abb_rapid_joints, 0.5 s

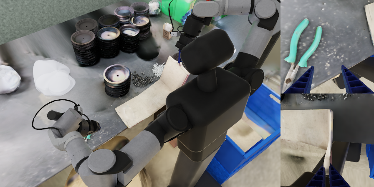R joints 17 -138 -46 -110 28 -72 127, 288 -147 217, 0 36 -93, -1 -93 -36, 9. L joints 61 93 57 -106 126 65 114, 286 405 61, 27 -41 -87, -33 -89 31, 50. Camera -265 529 987, 51 -38 -78, -60 -80 0
T_ROB_R: MoveAbsJ [16.6,-137.7,-45.6,-110.1,27.7,-71.7,127.0], vmax, fine, tool0;
T_ROB_R: g_MoveTo 8.8;
T_ROB_L: MoveAbsJ [60.9,92.9,57.5,-106.1,125.8,64.5,114.2], vmax, fine, tool0;
T_ROB_L: g_MoveTo 50.0;

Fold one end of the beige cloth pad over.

T_ROB_R: MoveAbsJ [16.0,-140.1,-48.2,-107.2,23.8,-72.8,127.6], vmax, fine, tool0;
T_ROB_R: g_MoveTo 0.0;
T_ROB_L: MoveAbsJ [61.1,90.5,57.1,-107.4,126.9,63.5,112.7], vmax, fine, tool0;
T_ROB_L: g_MoveTo 50.4;
